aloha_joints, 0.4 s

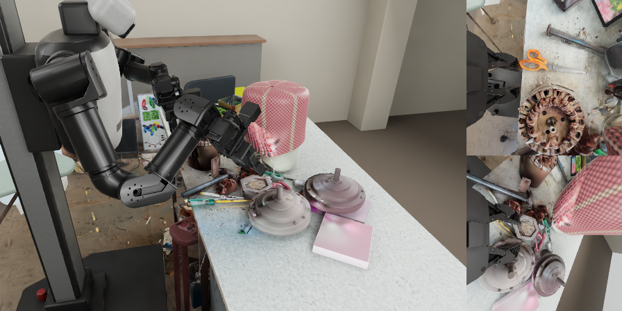R joints -21 -16 20 -121 57 88 87, 492 -168 129, 49 37 -79, 59 -80 -2, 49. L joints -13 64 -34 -136 138 26 90, 278 215 65, 13 2 -99, 13 -99 0, 35. Camera 197 -1088 720, 21 85 -49, 97 -23 2
[-0.234, 1.120, -0.588, -2.367, 2.417, 0.461, 1.563, 0.38, -0.374, -0.287, 0.350, -2.115, 0.989, 1.540, 1.524, 0.53]

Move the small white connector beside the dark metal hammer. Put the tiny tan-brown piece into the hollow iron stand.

[-0.444, 1.109, -0.859, -2.377, 2.432, 0.287, 1.571, 0.32, -0.457, -0.255, 0.413, -2.004, 0.979, 1.542, 1.518, 0.48]
